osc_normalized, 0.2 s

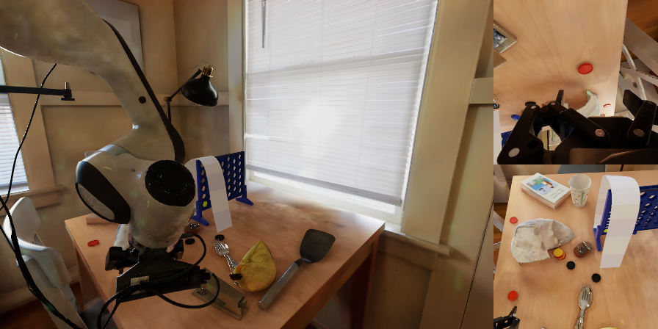R 355 9 79, 9 65 -76, -94 31 16, 88. Camera 174 -503 434, 70 68 -23, 70 -71 0

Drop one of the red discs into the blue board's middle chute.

[0.000, 0.034, 0.005, 0.024, -0.088, 0.021, -1.00]
